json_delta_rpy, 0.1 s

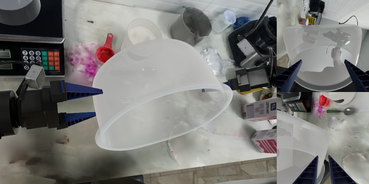R 289 -173 264, 6 65 -75, 21 -75 -63, 26. L 252 139 263, 16 -99 -3, 27 2 96, 103. Camera 152 196 708, 26 -33 -91, -8 -94 32

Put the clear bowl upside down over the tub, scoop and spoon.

{"right": {"position": {"x": 2.5, "y": 3.3, "z": 4.3}, "rotation": {"roll": -0.4, "pitch": 0.6, "yaw": 0.4}, "grip": 0.29}, "left": {"position": {"x": 1.8, "y": 2.9, "z": 4.5}, "rotation": {"roll": 0.4, "pitch": -3.9, "yaw": -1.5}}}
